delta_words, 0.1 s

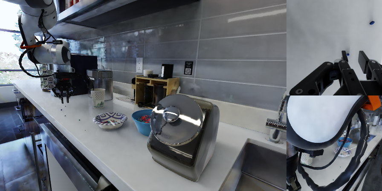R -468 242 859, 0 100 -1, -74 -1 -67, 26. Camera 280, 1 22 98, 100 -3 0

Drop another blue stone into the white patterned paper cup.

R left 4 down 12 away 6 tipaway 1 open 1
